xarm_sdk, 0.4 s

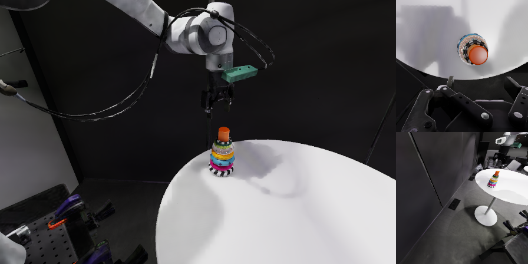R 699 -57 238, 2 -3 -100, -100 4 -2, 88. Camera 186 -487 528, 60 64 -48, 72 -69 -1
arm.set_servo_cartesian([699.4, -57.0, 237.6, -178.9, -1.5, -92.6])
arm.set_gripper_position(850)

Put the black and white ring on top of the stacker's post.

arm.set_servo_cartesian([699.4, -41.7, 251.4, -180.1, 0.4, -92.9])
arm.set_gripper_position(846)
